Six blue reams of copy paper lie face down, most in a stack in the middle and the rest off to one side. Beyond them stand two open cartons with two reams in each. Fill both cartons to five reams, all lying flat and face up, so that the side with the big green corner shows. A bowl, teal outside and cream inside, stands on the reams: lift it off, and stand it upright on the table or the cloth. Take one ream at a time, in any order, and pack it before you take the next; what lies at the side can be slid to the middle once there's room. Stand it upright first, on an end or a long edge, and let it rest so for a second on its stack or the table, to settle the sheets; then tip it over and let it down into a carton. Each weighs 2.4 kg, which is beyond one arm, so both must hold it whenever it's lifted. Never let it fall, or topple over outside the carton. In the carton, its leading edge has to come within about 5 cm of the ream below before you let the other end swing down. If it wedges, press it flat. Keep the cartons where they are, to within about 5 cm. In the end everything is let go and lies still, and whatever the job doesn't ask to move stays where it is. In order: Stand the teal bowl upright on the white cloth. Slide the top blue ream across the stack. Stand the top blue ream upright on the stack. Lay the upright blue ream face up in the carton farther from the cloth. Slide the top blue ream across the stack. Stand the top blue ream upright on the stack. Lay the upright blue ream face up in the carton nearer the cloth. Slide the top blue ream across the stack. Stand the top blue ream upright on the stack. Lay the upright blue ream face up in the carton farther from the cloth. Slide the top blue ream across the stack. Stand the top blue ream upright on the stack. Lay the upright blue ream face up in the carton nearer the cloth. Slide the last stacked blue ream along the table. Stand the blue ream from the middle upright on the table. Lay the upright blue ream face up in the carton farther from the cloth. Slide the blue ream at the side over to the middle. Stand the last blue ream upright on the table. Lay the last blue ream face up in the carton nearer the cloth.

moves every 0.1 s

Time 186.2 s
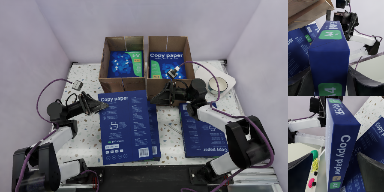C557 R505645342401495510502583555086 L458648339591492542513411457049

L499468495519500502490
L499469495518500502490
L499471497517499502490
L499473498516499502490
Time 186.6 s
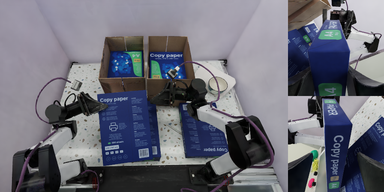C557 R505645342401495510502583555086 L458645336591491540513414451048

L499478502513498502490
L498484506510497501490
L498489510507496499490
L497493512505494498490
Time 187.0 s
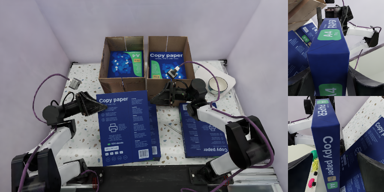C557 R505645342401495510502583555086 L459641334593491536513418444048

L497495512503494498490
L497497512502494498490
L497497512501494498490
L497498512501494498490
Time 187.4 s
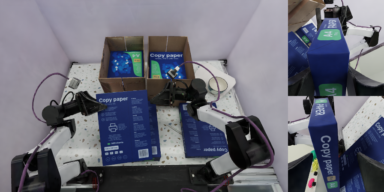C557 R505645342401495510502583555086 L459640334593491535513419443048

L497499511501494497490
L498499511501494497490
L498498510501495497490
L498496508502495498490
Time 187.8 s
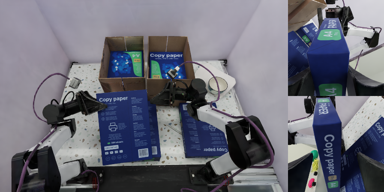C557 R505645342401495510502583555086 L459641335593491536513418445048

L498495507503495498490
L498494506503495498490
L498494506503495498490
L498494506503495498490
L498494506503495498490
L498494506503495498490
L498494506503495498490
L498494506503495498490
L498494506503495498490
R491500498499500500500 L499494506503495498490
R482499496498500499500 L498494506503495498490
R474499495497501499500 L498495507503495498490
R471498496497502498500 L498496507502495498490
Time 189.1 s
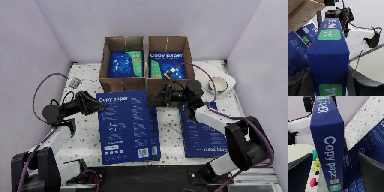C557 R499646339400496508501585553086 L459641335593491536513418444048

R473496500498504498500 L498497508502495498490
R476494503499504498500 L498497508502495498490
R484493507501504499474 L498497508501495498490
R491493509502504499474 L499497507501495498490
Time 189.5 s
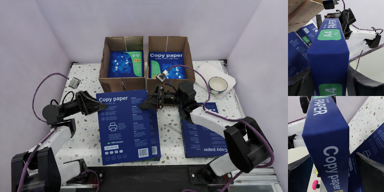C557 R493646336400499509504586550071 L459641335593491536514418444048

R497494510502503500460 L499497507501495498490
R498495509502503500460 L499496507501496498490
R499497509501503500460 L499496506502496498490
R499498509501503499460 L499496506501496498490
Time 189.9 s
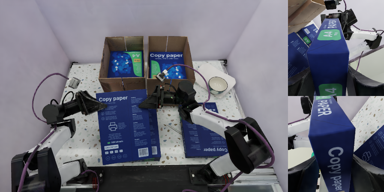C557 R492645337400499509504586551054 L458641336593491537514418444048

R499498509501503499460 L499496506501496498490
R499498509501503500460 L499496506501496498490
R499499508 L500496505501497498490
R500500507 L500497505499497497490
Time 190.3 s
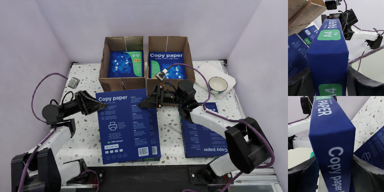C557 R492645337400499509504585553054 L458641336592490538515420443049

R500489507504500502490 L501495505497499496490
R501478508509498503490 L502492505494500494490
R504468504513494503490 L505487503496500495490
R507462499516490503490 L509485502496502496490
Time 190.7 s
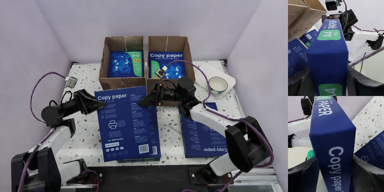C557 R492642339400498507502580559054 L458638337591487539516424437049

R513458493517489502490 L514484500495506497490
R517455488519487500490 L518484498494510498490
R521455484520489499490 L521487495493513499490
R524454480522490498490 L524490493492516501490
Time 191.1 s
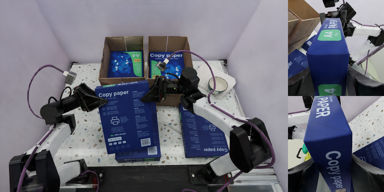C557 R495634339400499498498571571053 L461630337593483534516438424048

R527456479523493500490 L527492490492518503490
R528457480525495501490 L527495489491520504490
R527460480523496502490 L525499486489519507490
R525462480523496502490 L524502482488519510490
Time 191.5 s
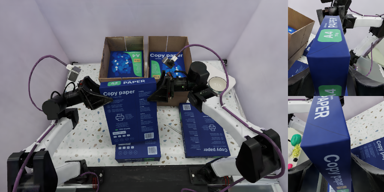C557 R502628337400500496497554584053 L468624336596482521512457410048

R522462480523495503490 L521501479488517512490
R519460479523494503490 L517500476489516513490
R515456479525495504490 L513496475490515513490
R514453480527495504490 L512495475491515512490
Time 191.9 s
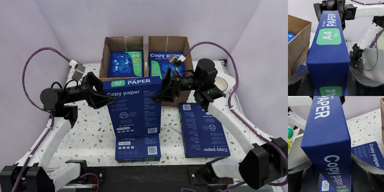C557 R506624336400500495496539592052 L472619334598489514511474404048

R512451481528496505490 L510493475493515512490
R511449481529496505490 L508493474494515511490
R509449481530496505490 L506493472495515510490
R507448480531496505490 L504493470496516509490
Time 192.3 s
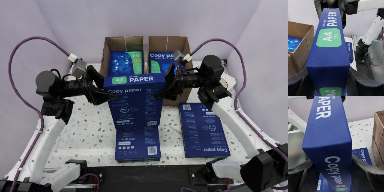C557 R507618336400499495495522597051 L474612334599495512511489401048

R506450479531496505490 L503494469497516508490
R506450479532497505490 L503494468498516507490
R506452479533497505490 L503495469500516506490
R506453481535498505490 L504497470502517505490
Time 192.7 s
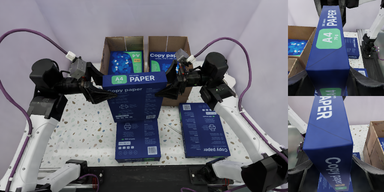C557 R508614335400499494494506600051 L475607332599502512512504401048

R506463483528498505490 L504503474497516504490
R505471485520498504490 L503507478493514502490
R505476485514497503490 L503509479489513500490
R504479485510497503490 L503509481487512499490
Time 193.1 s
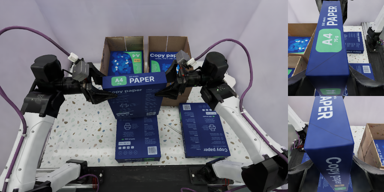C557 R508615335400500495495500600051 L474609332599508514513509401048

R505477484510496503490 L504504480488513498490
R505478485509496503490 L504501481489513497490
R505480485509496503490 L504499482491513496490
R504480485508495503490 L504497482491513495490
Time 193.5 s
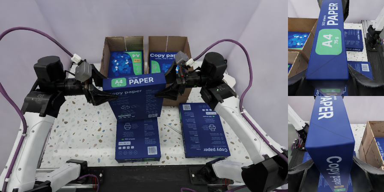C557 R508616335400501495495502600050 L474611332598511515515507401049

R504482485507495503490 L504496484492513495490
R504484486506495503490 L504497485492512495490
R504484486506495503490 L504496485492512495490
R504485486505495503490 L504496485492512495490
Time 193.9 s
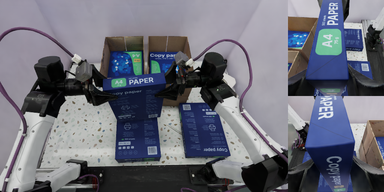C557 R508616335400501495495502600050 L474611332598512516515506401049

R504486487505495503490 L504496486492511495490
R504486487505495503490 L504496486492511495490
R504486487505495503490 L504496486492511495490
R504485486505495503490 L504496486492511495490
R504485486505495503490 L504496486493511495490
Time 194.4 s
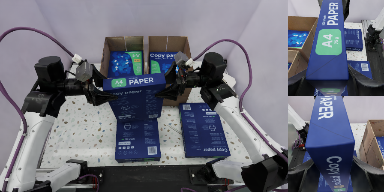C557 R508617335400501495495503600050 L474612332598512516515505401049

R504485487505495503490 L504495486493511495490
R503485488507495503490 L503494485495511495490
R503483488509495503490 L503493485497511495490
R502482488510495503490 L502492485499510496490
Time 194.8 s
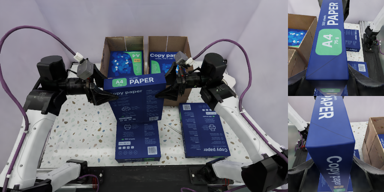C557 R508617335400501495495507600050 L475612333598512514514500401049

R502483488510496503490 L502492485500510496490
R501485490510496502490 L502493485500509496490
R501488491508496502490 L502495486499509497490
R501491493507497501490 L502496487499508497490
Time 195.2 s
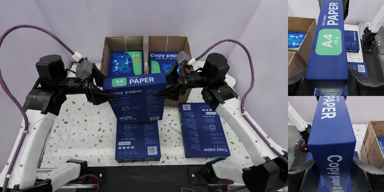C557 R509615334400500495495504600049 L475611332599510513512501401049

R500492494506497501490 L501497488498507498490
R500493494505497501490 L501498488498507498490
R500494495505497501490 L501498488498507498490
R500495496505497501490 L501499488498507498490
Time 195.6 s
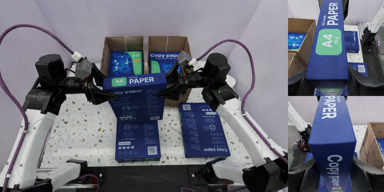C557 R509614334400499495495502600049 L475610332599510512512502401049

R500496496504497500490 L501500488498506498490
R500496496504497500490 L501500488497506498490
R500497496503497500490 L501501489497506498490
R500496496503497500490 L501500488497506498490
R500497496503497500490 L501500488497506498490
R500497496503497500490 L501500488497506498490
R500497496503497500490 L501500488497506498490
R500497496503497500490 L501501488497506498490
R500496496503497500490 L501501488497506498490
R500497496503497500490 L501501488497506498490
R500512497501497500490 L501512490497505499490
R499527498499497499490 L501524492497504499490
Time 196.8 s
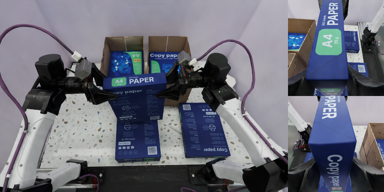C557 R509614334400499494494501600049 L475611332599510511511502401049

R499528498498497499490 L501526492497504499490
R499530499497497498490 L501528492496503500490
R499525499498497499490 L500523492497502499490
R499528500496497498490 L500525493496501500490
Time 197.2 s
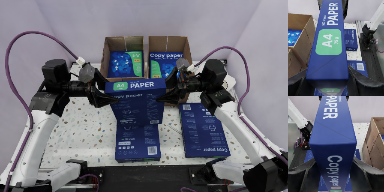C557 R509621333400500494494503600048 L475617332599510510510499401049

R499535500493497497490 L500532493492501501490
R499538499487497496490 L500534492487500502490
R499540498484497495490 L499536491483500503490
R499544498481497494490 L499540491480499504490
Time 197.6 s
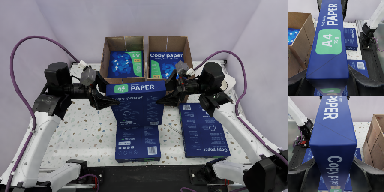C557 R509624333400500493493503600048 L475620332599510509509499400048

R499548498477497494490 L499544491477498505490
R499546498477497494539 L499543491477498505539
R499545498477497494539 L499543492477498505539
R499542499477498493537 L498541492476498505537
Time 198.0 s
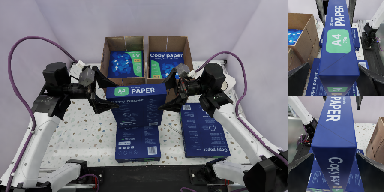C557 R510623329401499485485500599085 L474619333599509511511502401085

R497543510476504492500 L501542489474499505500
R496540518477507492500 L503536488476501505500
R495534522479508493500 L503530488478501504500
R495523523484509495500 L504519489483502503500
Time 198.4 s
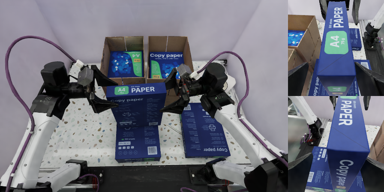C557 R510622327402499482482499598087 L474617333599509512511505401086

R494514524488510496500 L504513489485502502500
R494507524491510497500 L504508489488503501500
R494501524493510498500 L504506489490503501500
R494511524490510497500 L504515488486503502500
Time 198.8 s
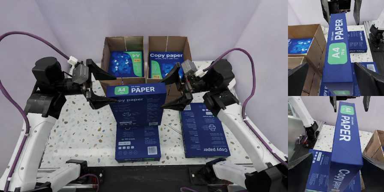C557 R511614327401497483484488598087 L474609333599506513512518402086

R494522525486509496500 L505524488482504502500
R493531525482508496500 L505534489477504503500
R493534527481508495500 L505540491475503503500
R493535527480508495500 L505541491474503503500
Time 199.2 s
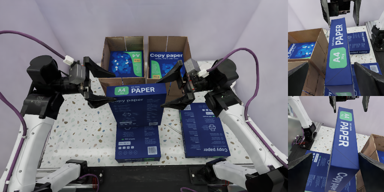C557 R511611326401496484484483597087 L474606332599505512511523403086

R493537527479508495500 L505541492474503503500
R493537526479508495500 L504541492474502504500
R494536524479507495500 L503539493475502504500
R495532521481507495500 L503532492477501503500
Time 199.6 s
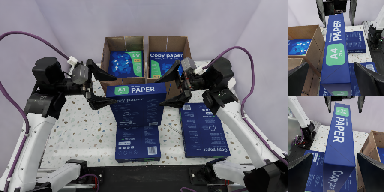C557 R510615330401497486486489598087 L474611332599506511510514401086

R497526514484507496500 L502525492482501503500
R499519506487505496500 L500516493487500502500
R500513501491503497500 L499508494491500501500
R500508498494501498500 L499504496494500501500
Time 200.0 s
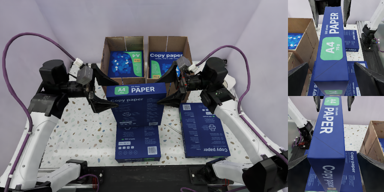C557 R509619334400499492492500600087 L475615331599509509509503400086

R500504496497499499500 L499503497496500501500
R500502496 L499501498
R500499496
R499498496 L500497501
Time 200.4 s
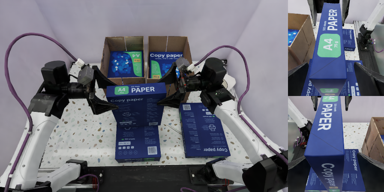C557 R509621334400500493493503600087 L475617330599510508509497400086

R499498496 L500496502503500500500
R500497496 L500495502504500499500
R500497497 L500495502503500499500
R501498498 L500495501503500499500
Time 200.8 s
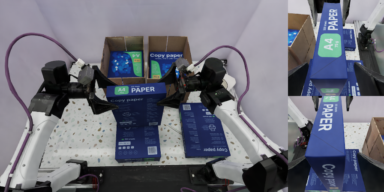C557 R509621333400500492492503600087 L475617330599510508509498400086

R500498498 L500495501
R500498499 L500496500
L500497500
L500497499
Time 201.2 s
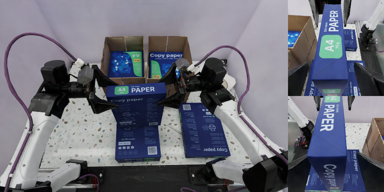C557 R509620333400500491491502600087 L475616331599509509509500400086

L499498499
L499499498
hold
L500499498
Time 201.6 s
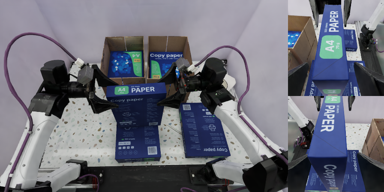C557 R509620333400500491491501600087 L475616331599509509509500400086

L500499498
L500499498
L500499498
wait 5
R498506499498502497500 L502510500499499504500
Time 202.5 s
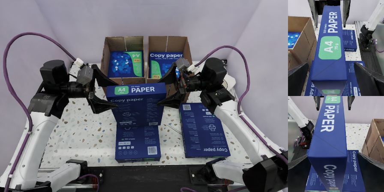C557 R509620333400500491491501600087 L475616330599509508508500400086

R495511498498503494500 L504518500498499508500
R493516497498504491500 L506526501498499513500
R492515497499504489500 L507533504498499516500
R493514498502504488500 L506539507498500518500
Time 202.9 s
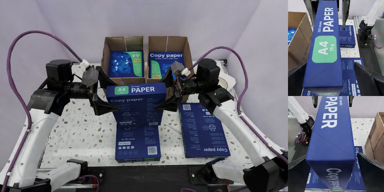C557 R507624331401507492492503600087 L477619329598517506506500400086

R494515499503503486500 L504542507499501519500
R496514501502503489460 L501533506500500515460
R499511503500502492460 L499524504501500511460
R502508503499502495460 L498515503501499507460
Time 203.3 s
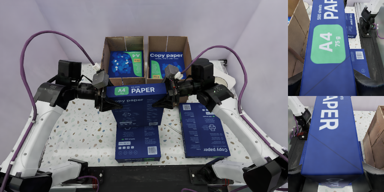C557 R505627331401515494493500600049 L478625330596528505505500400049

R502503502499501497460 L498511502500499505460
R502503502498502497460 L499511502499499504460
R502503502498502498460 L499511503499499504460
R502503502498502498460 L499510503499499504460
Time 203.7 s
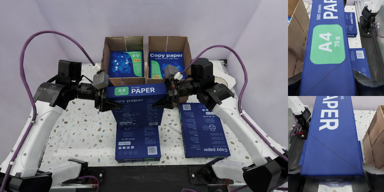C557 R505627330402516493493499600048 L478625330596528505505501400048

R501496502 L499504502499498504490
R501489501498501498490 L499497502499498503490
R501482500499500499490 L499489500499498503490
R501476499 L499483499500497502490
